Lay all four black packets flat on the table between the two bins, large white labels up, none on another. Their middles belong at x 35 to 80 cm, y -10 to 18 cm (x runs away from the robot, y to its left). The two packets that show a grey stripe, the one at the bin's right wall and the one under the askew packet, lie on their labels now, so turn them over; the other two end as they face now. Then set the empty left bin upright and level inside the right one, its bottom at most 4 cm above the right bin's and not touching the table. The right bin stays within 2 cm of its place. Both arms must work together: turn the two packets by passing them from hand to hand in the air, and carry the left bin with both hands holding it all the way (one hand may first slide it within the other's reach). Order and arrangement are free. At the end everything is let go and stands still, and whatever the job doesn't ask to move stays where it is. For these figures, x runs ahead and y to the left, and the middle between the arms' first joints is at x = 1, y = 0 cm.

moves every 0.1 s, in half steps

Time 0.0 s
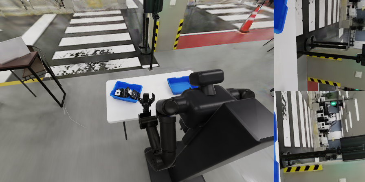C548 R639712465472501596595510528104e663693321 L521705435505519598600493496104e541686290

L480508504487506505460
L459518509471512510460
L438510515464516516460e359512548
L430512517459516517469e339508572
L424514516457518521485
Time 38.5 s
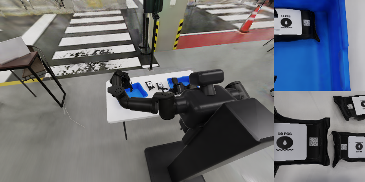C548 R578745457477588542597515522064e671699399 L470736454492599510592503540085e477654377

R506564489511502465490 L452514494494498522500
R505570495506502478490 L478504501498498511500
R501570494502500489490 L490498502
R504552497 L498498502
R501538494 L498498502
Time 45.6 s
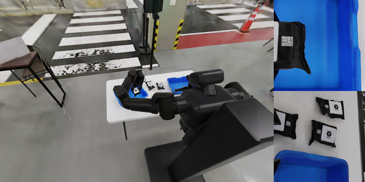C548 R601724459463573557591518537053e703684391 L498732459482598510589512545066e481660380

L629496530503512504490
L631496532502512502490
L631498532502512502490
L629496532503512504490
L623502530503512504490e555484568
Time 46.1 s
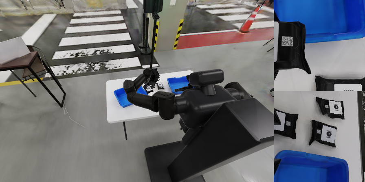C548 R601724459463573557591518537053e703684391 L531732467481597513592513536066e492663394

L616508529503512504490
L580534520501510504490
L552558514501508504490
L517590505e528510515
L508612498500504502490e524516507
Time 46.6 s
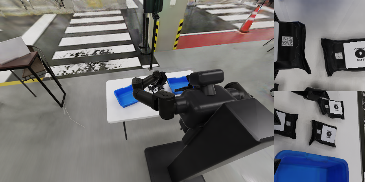C548 R601724459463573557591518537053e703684391 L547746471481597516594513530066e503665402

L489596498
L497578496
L500552500
L500536498
L500516500
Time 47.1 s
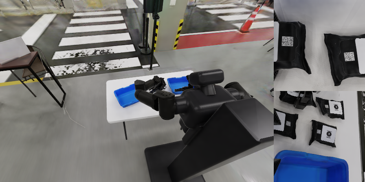C548 R601724459463573557591518537053e703684391 L546761470480597516594515530066e507669403

L502506500
hold
hold
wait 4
L500500500500502500514
L500498500500502500514
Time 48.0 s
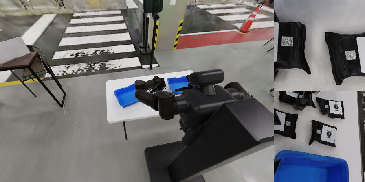C548 R601724459463573557591518537053e703684391 L547761470480597516595515529071e507669403

L505466495500500500511
L512434491500500500505
L518402488
L515388483
R475502499 L486404481507500496474e444450485
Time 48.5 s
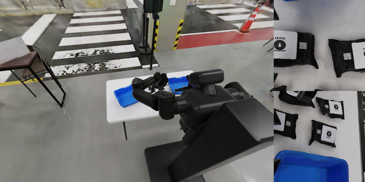C548 R600724459463573557591517537053e701685392 L549742466480597516594515529076e500664400

R451504498500498500500 L459428478511498496474e428446470
R423510494500496500500 L411456467512496500479
R416512497502496500500 L395470465514496497492
R405514493 L375478461516492497500
R407514495500496502500 L379480458516494497500
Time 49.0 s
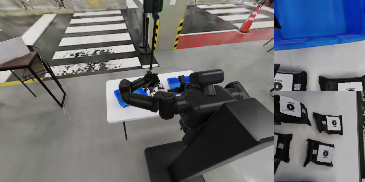C548 R581725458461572558590517539053e684695397 L524732459482594528593508536053e480653382

R405514493 L378484456516494497500
R407514495500496500500 L376486456518494496500
R405514495500494500500 L374492455516494497500
R407514497 L374496455516494497500
R407514495502496500500 L372498455516494497500
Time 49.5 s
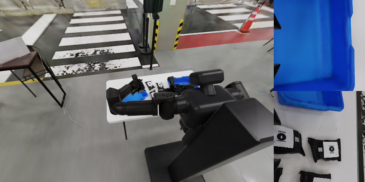C548 R557728458459571557589518543053e663700401 L492729449484589542591497541053e468643353

R407514493 L372500453514492499500
R409516494500496500500 L372506453514492499500
R411514494 L372510453514492497500
R426512497502498500500 L382510455512492498500
R436512495502496500500e455484522 L398510462512492498500
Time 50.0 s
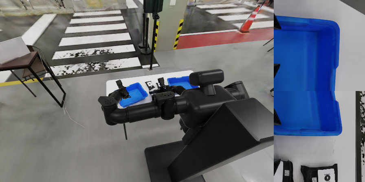C548 R536730457456570557587518545053e645699403 L462730439484583553589488545053e467635333

R454510497e473482526 L420512468508494498500
R467506499 L430512470506496499500
R481504498 L464506485e501484496
R493502497 L483504489e500488502
hold
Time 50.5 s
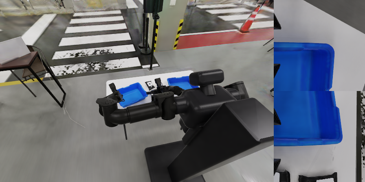C548 R530731456456570557587517546053e641697406 L451732435483581556588486546053e468632331

hold
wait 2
R482524520 L494528520
R466548542500498502500 L488556541500498500500
R469558547 L489566543
R474556542e470476525 L487560535
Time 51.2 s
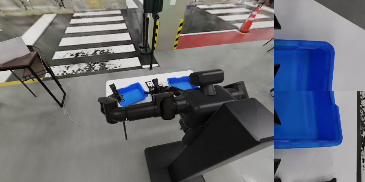C548 R524740464455569556586518547053e636695408 L449741443483581556587485547053e467639338

R477542529e475472528 L485544526
R487532525 L492534520
R493518514500500498466 L494520511498500500466
R495510507500500498466 L499512504498500500466
R497504505500500500462 L496504503500500500462
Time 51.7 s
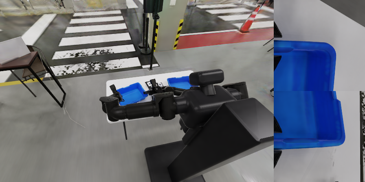C548 R521745468456570556587518546028e633690413 L448747446483581556587486547028e467644344

R498504502502500500478 L497504505500500500478
R498500498500500500489 L503502504500500500489
R497498495500498500491 L505500503500502500492
R497484495500498500491e506486517 L507484503500502500492
R497468496500498500491e509482523 L507468503500502500492
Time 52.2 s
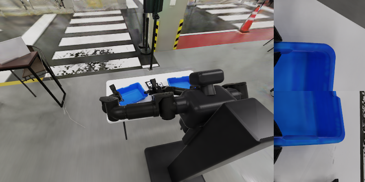C548 R522744469457570556587517545016e633688416 L447746446483582555587486547016e467643343

R500436500 L509438506
R504414499 L514418507
R502416502 L512420510
R500426502 L510432510
R498458498 L508462507
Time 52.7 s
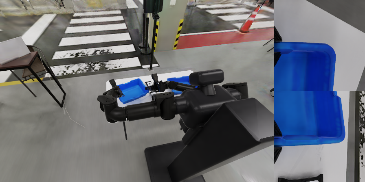C548 R524729469457570557587516546016e636684420 L449730447483581555587486547016e467637339

R493480497e504488511 L503484505
R494494493e504492507
R493494495
R493494495
R493494495
R493494495
R495494495
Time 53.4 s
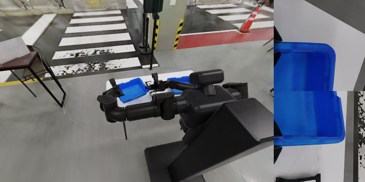C548 R524727470457570557587517546016e637683422 L449729447483581556587486547016e467637338

R495496495
R495496495
R495498497
R495498497
R497498496
R497498496
R497498496
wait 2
R531482504 L533484512
R563466509500504500490 L564466523500504500490
R601454522500508500490 L600450540502508500490
